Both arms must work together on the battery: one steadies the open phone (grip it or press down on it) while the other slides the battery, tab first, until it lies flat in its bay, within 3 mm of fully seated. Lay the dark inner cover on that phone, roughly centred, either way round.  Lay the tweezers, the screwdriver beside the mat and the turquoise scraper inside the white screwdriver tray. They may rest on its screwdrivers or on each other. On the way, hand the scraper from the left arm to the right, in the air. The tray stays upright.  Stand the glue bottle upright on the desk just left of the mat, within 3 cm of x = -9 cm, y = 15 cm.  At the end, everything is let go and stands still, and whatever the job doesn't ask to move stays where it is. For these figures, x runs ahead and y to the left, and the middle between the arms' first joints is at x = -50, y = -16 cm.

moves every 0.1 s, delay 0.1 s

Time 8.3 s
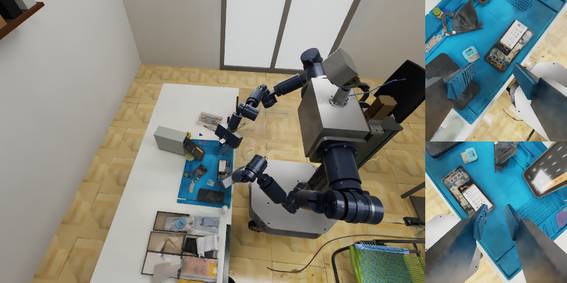C554 R510780434468587463425500566026e573727518 L516779396475587543586500551056e589750344

R501513473 L491520517500505500500
R501513486e494492493 L496515508
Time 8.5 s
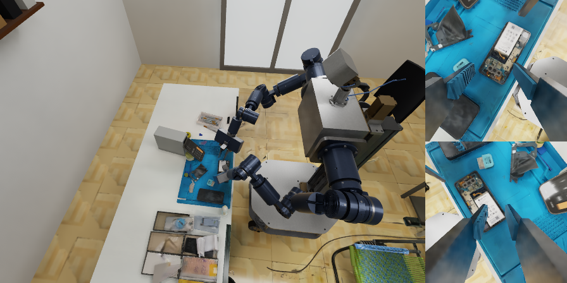C554 R511782426470587460420500561026e571725515 L514783402479587545590500543056e584750340

R501510495e492489503 L499511502
R498504501 L500506500e498502491
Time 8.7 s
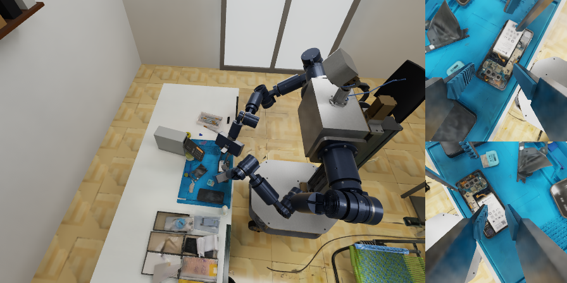C554 R512785423470587460420500560026e571724514 L513786403479587545591500542056e584750340

Le497501493
hold
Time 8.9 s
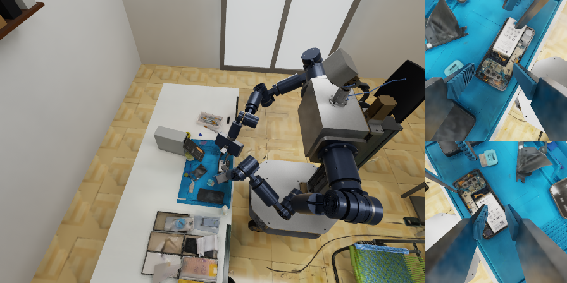C554 R511786423470587460420500560026e570723514 L513787403479587545591500542056e584750338

hold
hold
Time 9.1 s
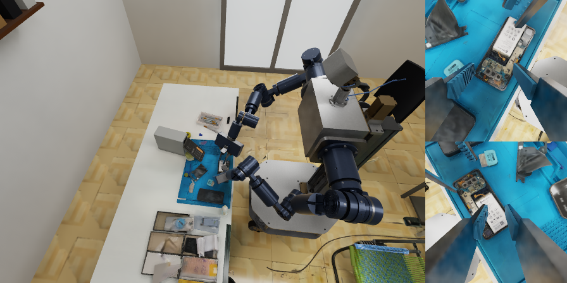C554 R511786423470587460420500560026e570723514 L513787403479587545591500542056e583750338

R500507500500501500490 L499506500500500500460
R500514500500501500490 L499513500500500500460
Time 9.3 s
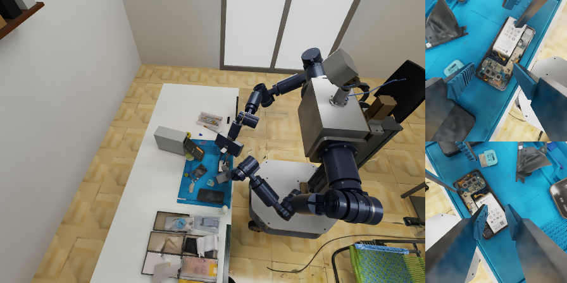C554 R511786424470587460420500561023e570723514 L513788403479587545591500542048e584750338

R501514500 L499514500500500500477
R501512500e495493502 L500512500
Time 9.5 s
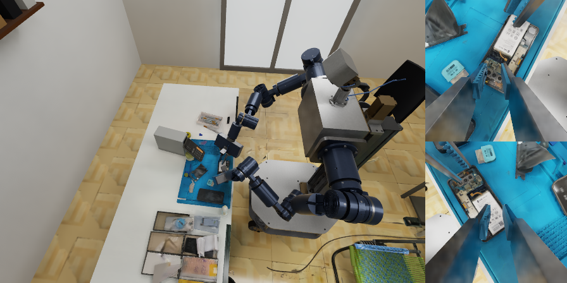C554 R511789424469587460421500561018e570723514 L512790403479587545591500542020e584751337

R500508499e492489503 L500508500e499502492
R498503501 L500505500e497501492
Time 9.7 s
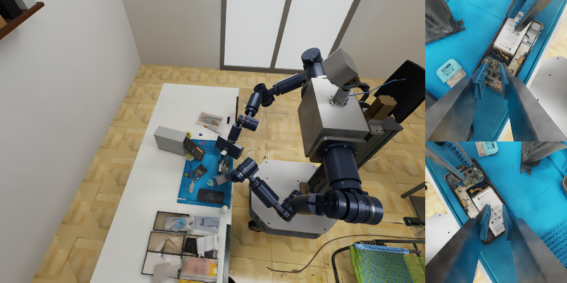C554 R512792423470587460421500561017e570723514 L512792403479587545591500542018e584751336

L500502499
hold
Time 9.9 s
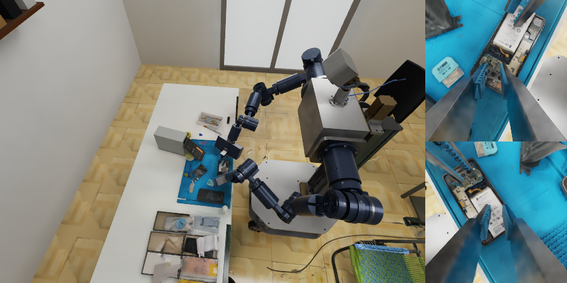C554 R511792423470587460421500561017e569721515 L513794403479587545591500542017e584751335

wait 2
R500502500
R500504500 L500501500
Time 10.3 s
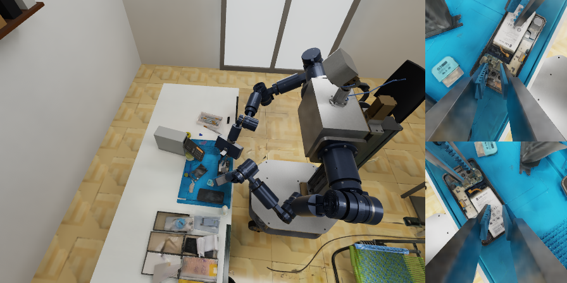C554 R511792423470587460421500561017e569722515 L513794403479587545591500542017e584751335

R500504500
R500503500e498496500 L500501500
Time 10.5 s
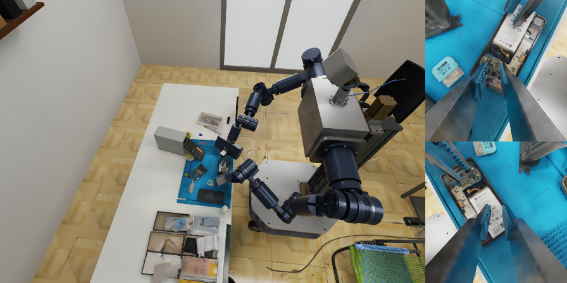C554 R511792423469586460421500561017e569721515 L513794403479587545591500542017e584751335

Re497496501 L500502500
L500502500
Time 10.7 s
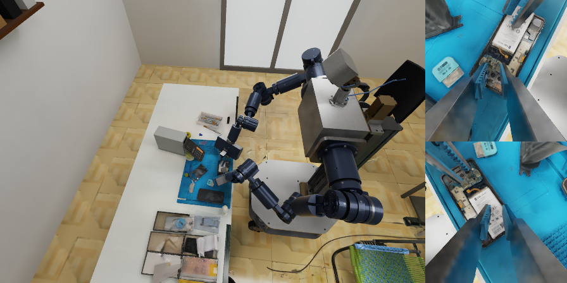C554 R511792423469586460421500561017e569721515 L512794403479587545591500542017e584751335

R500500498
R500500496
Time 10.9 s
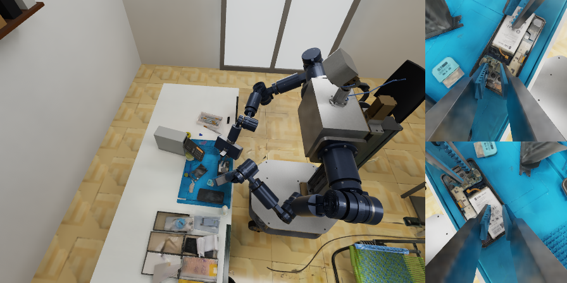C554 R510792423469586460421500561017e568721514 L512794403479587545591500542017e584751335

R500501496
R501501496 L500501500
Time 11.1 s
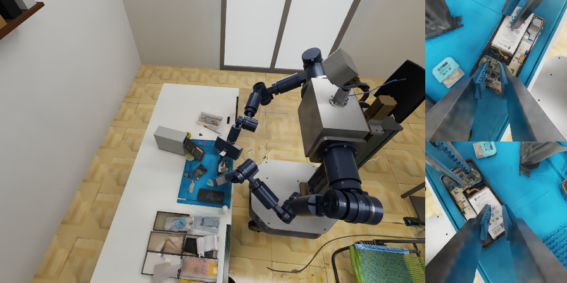C554 R510792422469586460421500561017e568720514 L512794403479587545591500542017e584751335

R501500497e495493498
R500501497e495492498
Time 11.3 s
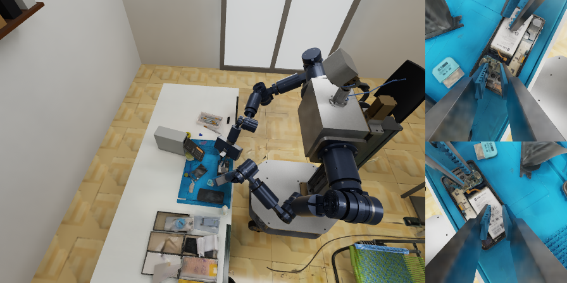C554 R510792421469586460421500561017e568720513 L512794403479586545591500542017e584751335

R499500497
R500500497
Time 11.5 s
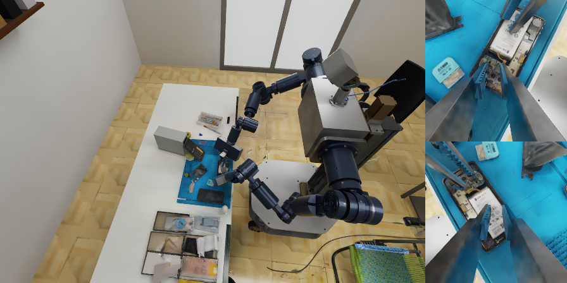C554 R510793421469586460421500561017e567718513 L512794403479586545591500542017e584751335

R501500498
R500501498
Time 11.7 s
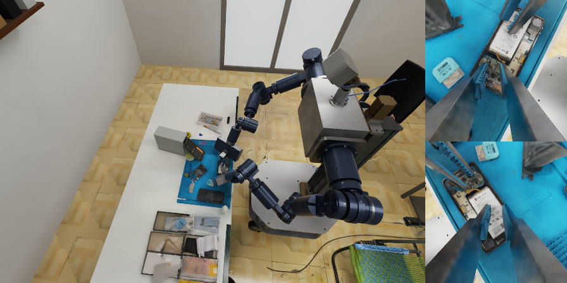C554 R510793420469586460421500561017e567718512 L512794403479586545591500542017e584751335

R500501498
R501500498
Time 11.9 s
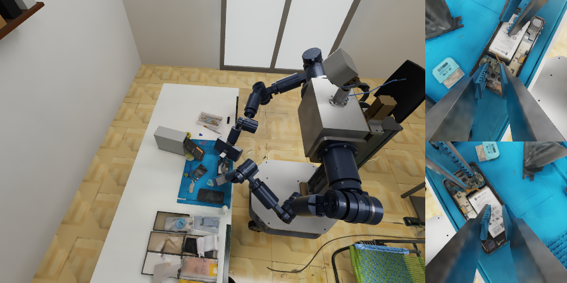C554 R510793420469586460421500561017e567718512 L512794403478586546591500542017e584751335

R500501498
R500502498
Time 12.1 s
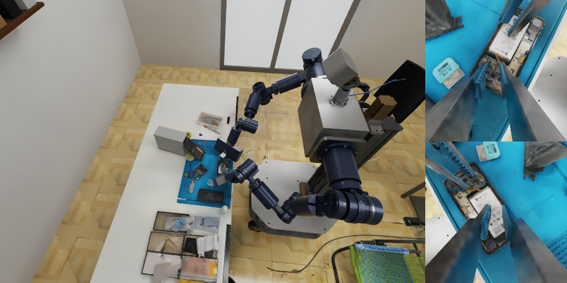C554 R510793420469586460421500561017e567718511 L512794404478586546591500542017e584751335

R500502498
R500502497e497495497
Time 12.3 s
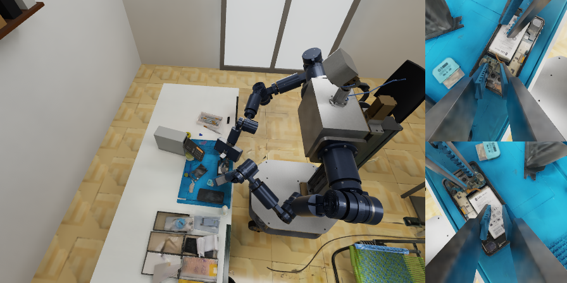C554 R510793419469587461421500561017e567718511 L512794404478586546591500542017e584751335

R500502497e497495497
R500501498 Le497500496
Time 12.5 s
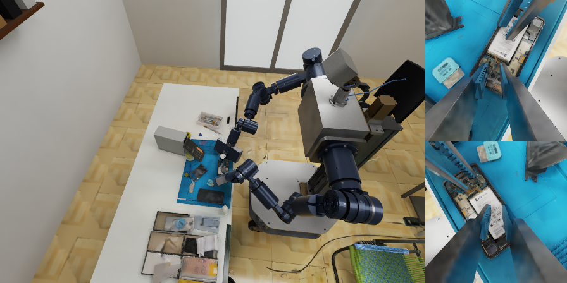C554 R510793418469586460421500561017e567717510 L512794404478586546591500542017e584751335

Le497500495
hold
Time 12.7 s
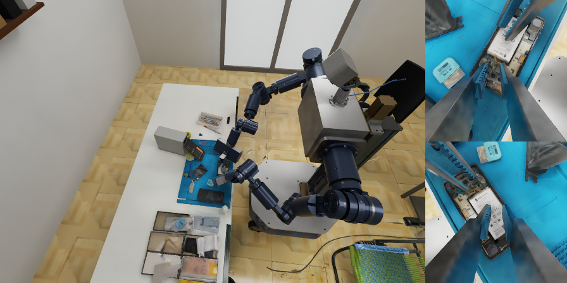C554 R510793418469586460421500561017e566717510 L512794403478586546591500542017e584751334

hold
hold
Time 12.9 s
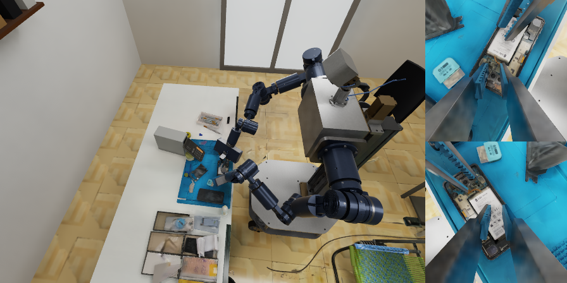C554 R510793418469586460421500561017e566717510 L512794403478586546591501542017e583751334

hold
R500500500
hold
R501500500 L500499500
R501499501 L500498500
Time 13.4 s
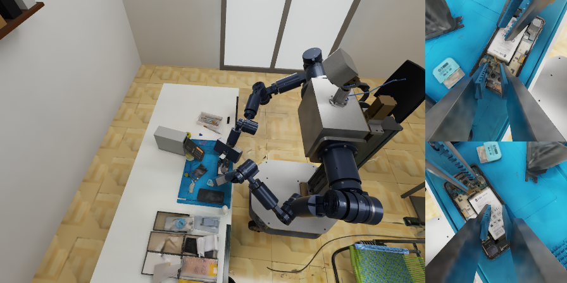C554 R510793418469586460421500561017e566717510 L512794403478586546591501542017e583751334

hold
hold
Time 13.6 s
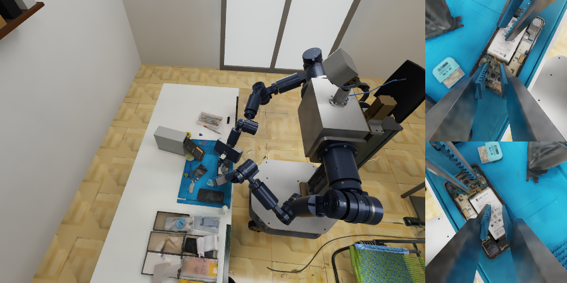C554 R510793418469586460421500561017e566717510 L512794403479587545591500542017e583751334

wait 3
R500493500
R500486499
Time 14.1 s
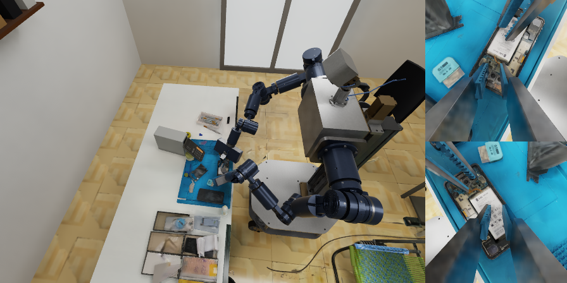C554 R511793418469587460421500561017e566716510 L512794403479587545591500542017e583751334

R499474507500501500500 L500495500
R499464516500503500500 L500490500
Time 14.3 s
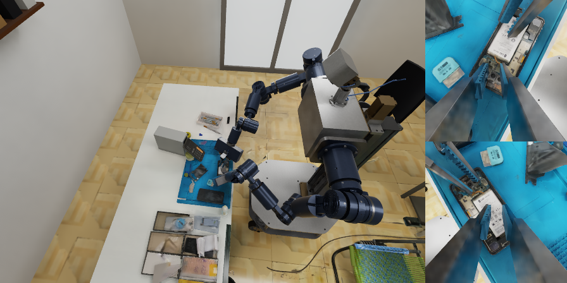C554 R511789418470587460421500561017e565715511 L512794403479587545591500542017e583751334

R496475539501518498500 L500480500
R493489557501532496500e512520523 L499471500
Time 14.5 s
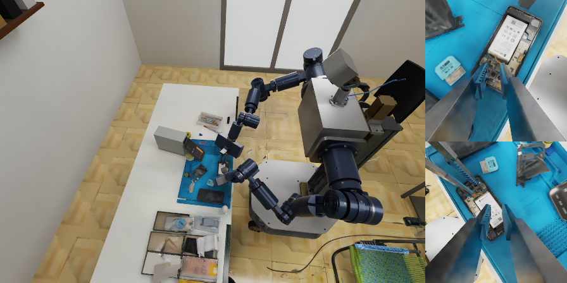C554 R510782423468587462426501567017e565714516 L513791403479587545591500542017e582751334

R493497564501536496500e517528518 L480473501502496502500
R495500565501536495500 L461477502504491503500
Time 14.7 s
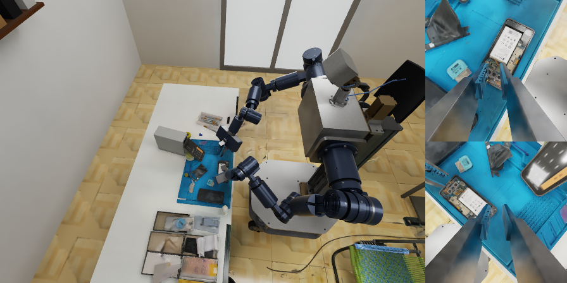C554 R508780436462588472445503584017e566717521 L511785403478587545590500543017e580749335

R494499565502536495500 L450484502506489504500
R493498565502536495500e509513507 L446490502506488505500e480488498
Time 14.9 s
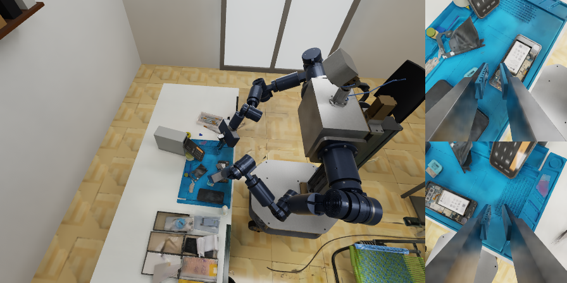C554 R507780450459590484470504595017e569720524 L502781403473584546587500550017e576747336

R494498565501536495500e509513504 L445492502506487504500e480487498
R495500564501537495500 L445492502506488504500
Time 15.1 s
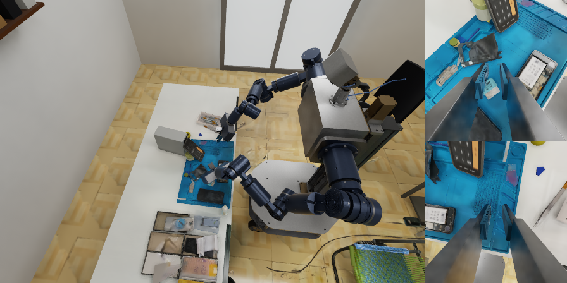C554 R505779464460591496497503600017e570722525 L491779403466581547582501558017e572744336

R495499563501536495500 L446493502506489505500
R495498562501535496500 L449493502506489505500
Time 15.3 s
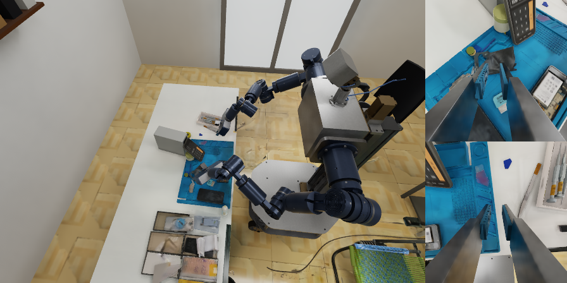C554 R504780477464593507525502597017e571723526 L479778404459578547576500565017e568741337

R497507541501522497500 L467503501504492503500
R498517520501510498500e506510496 L485514501501497501500
